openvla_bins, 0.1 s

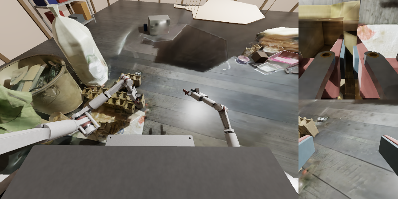R 349 -90 892, -31 -44 84, 95 -7 31, 78. L -101 31 903, 23 55 80, -14 83 -54, 7. Base. Camera 1046, 0 -56 -83

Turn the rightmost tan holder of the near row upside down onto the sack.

117 126 116 140 112 124 255 135 118 114 121 143 116 0 128 128 128
